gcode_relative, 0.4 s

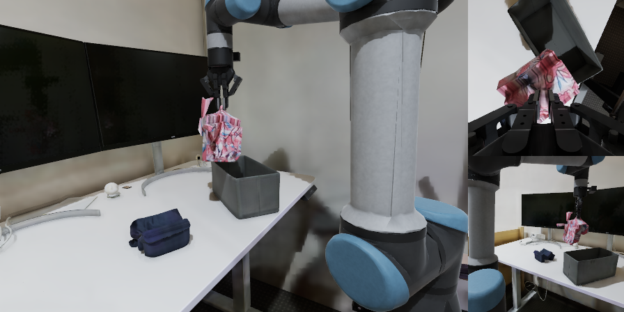R 525 -108 345, -1 1 -100, -94 -35 0, 9. Camera 47 555 366, 54 -81 -22, -84 -55 -3

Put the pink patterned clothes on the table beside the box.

G91 G1 X-11.7 Y118.5 Z0.5 A-0.1 B0.1 C3.5 S0.0
